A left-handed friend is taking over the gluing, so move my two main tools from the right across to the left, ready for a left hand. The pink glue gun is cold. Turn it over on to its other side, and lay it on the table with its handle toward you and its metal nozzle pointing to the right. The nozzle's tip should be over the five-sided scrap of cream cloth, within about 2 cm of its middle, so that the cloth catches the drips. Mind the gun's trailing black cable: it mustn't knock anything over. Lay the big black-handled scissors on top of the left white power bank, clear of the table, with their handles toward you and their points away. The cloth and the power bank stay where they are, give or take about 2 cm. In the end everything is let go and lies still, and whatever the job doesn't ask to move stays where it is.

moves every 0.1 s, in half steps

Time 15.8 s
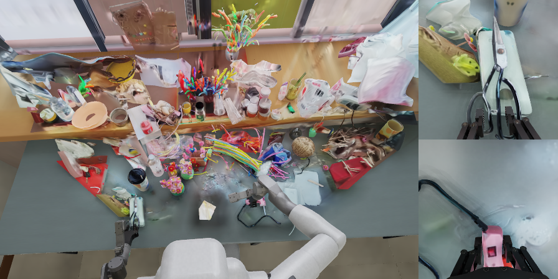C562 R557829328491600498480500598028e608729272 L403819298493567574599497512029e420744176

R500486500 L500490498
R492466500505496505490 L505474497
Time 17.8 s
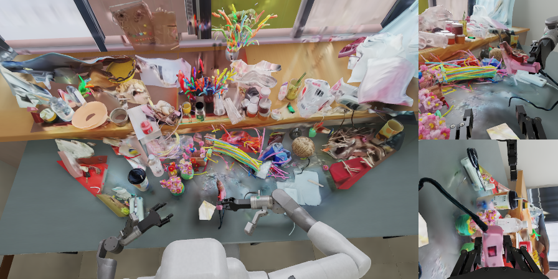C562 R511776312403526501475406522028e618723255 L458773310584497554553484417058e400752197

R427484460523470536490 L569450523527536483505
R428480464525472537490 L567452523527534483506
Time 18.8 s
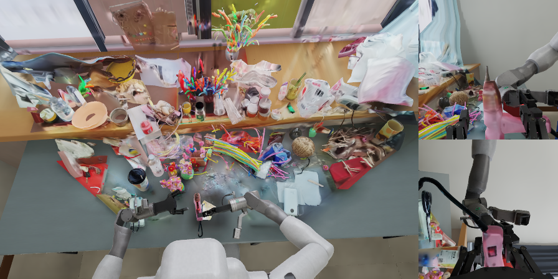C562 R490771300404493473510401493028e603744265 L477759316594473519520500402067e398762225

Re500492510
hold
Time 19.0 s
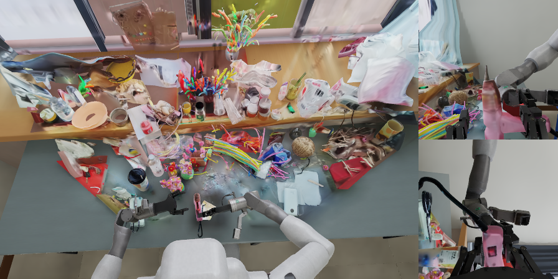C562 R490771300404493473510401493028e603743265 L477759315594473519519500402067e397762225

R499496502
hold
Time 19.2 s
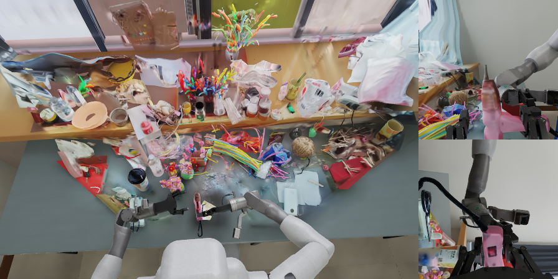C562 R490770300404493473510401493028e603743265 L477759316594473519519500402067e397762225

hold
hold
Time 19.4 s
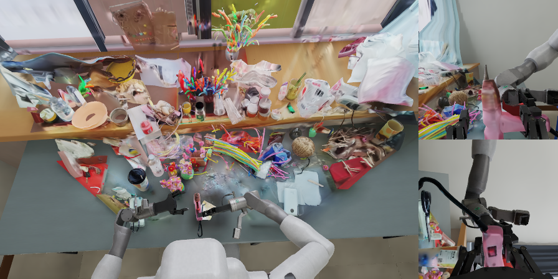C562 R490770300404492473510401493028e603743266 L477759316594473519519500402067e397762225

hold
hold
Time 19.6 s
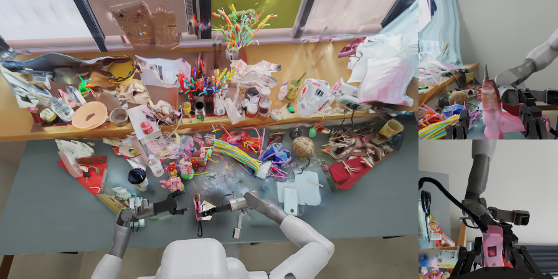C562 R490770300404492473510401493028e603743266 L477759316594473519519500402067e397762225

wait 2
L507498503
L514496505502500500500
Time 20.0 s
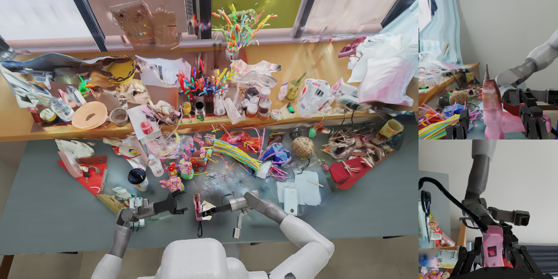C562 R490770300404492473510401493028e603743266 L478759316594473519520501402067e397762226

L530490507504502499494
L543484508504502499494e494498526
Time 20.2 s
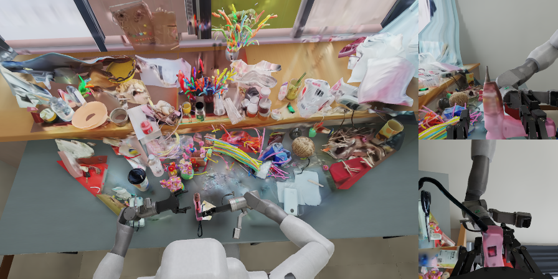C562 R490770300404492473510401493028e603743266 L480759317594473518519502402066e398763227

L547482507504502499493e492496527
L544486504
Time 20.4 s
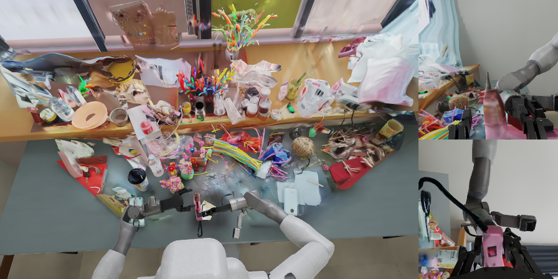C562 R490770300404492473510401493028e603743266 L485757318594472518519503402060e397762230

L538486505
L534488504
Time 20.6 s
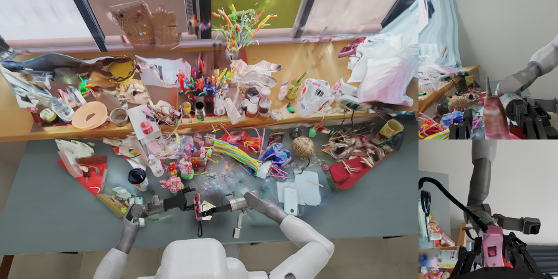C562 R490770300404492473510401493028e603743266 L489756319595472517519503402059e399763231

L523492501
L514494499
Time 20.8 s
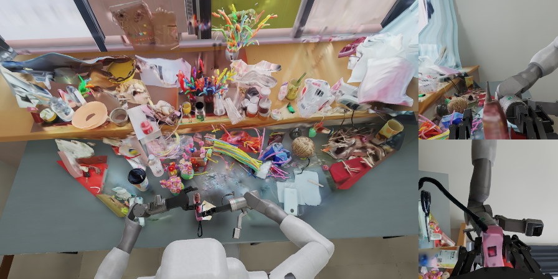C562 R490770300404492473510401493028e603743266 L491755319595472517519503402059e399764232

L506496501500500500460e493494504
L504498499500500500460e491494504
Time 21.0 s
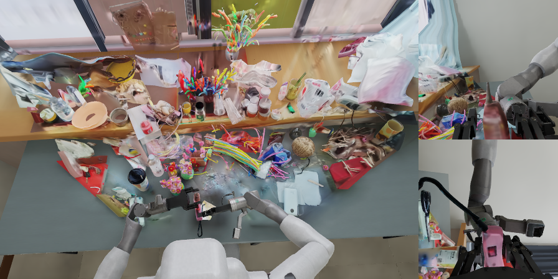C562 R490770300404492473510401493028e603743266 L491755319594472518519503402038e399763232

L501498498500500500460
L501498498500500500471
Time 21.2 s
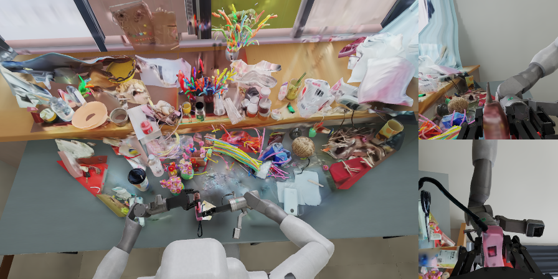C562 R490770300404492473510401493028e603743266 L491755319594472518519503402030e398763233

L501498498500500500471
L501498498500502500471
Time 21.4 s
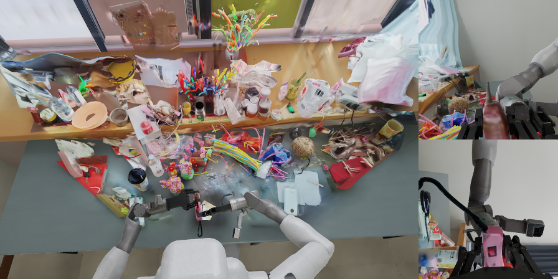C562 R490770300404492473510401493028e603743266 L491755319595473518519503402030e398763233

hold
hold
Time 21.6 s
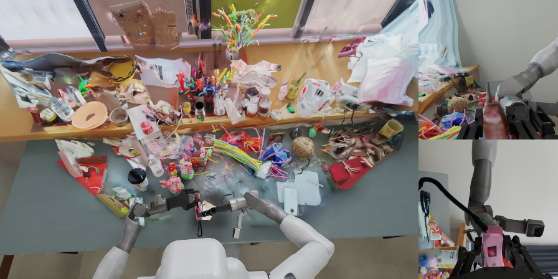C562 R490770300404492473510401493028e603743266 L491755319595473517519503402030e398763233

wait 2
R500502500500500500521
R500502500500500500521
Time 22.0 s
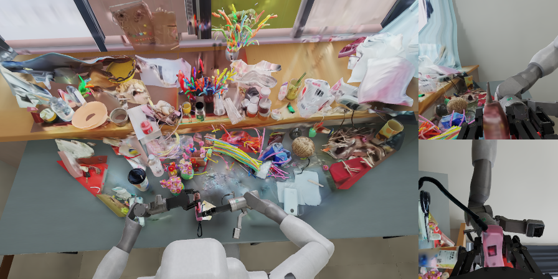C562 R490770300404492473510401493036e603743266 L491755319595473517518503402030e398763233

R500502500500500498518
R502502500500500498505 L499498504
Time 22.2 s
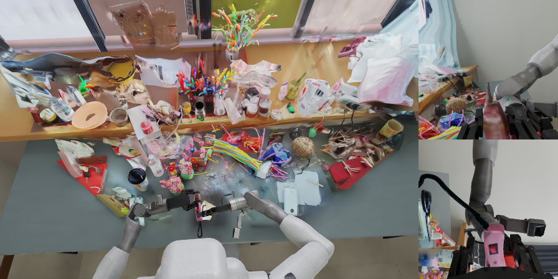C562 R490770300404493473510401493047e603743266 L492755318595473516518503402030e398763233

R501498498 L499498504
L499500502
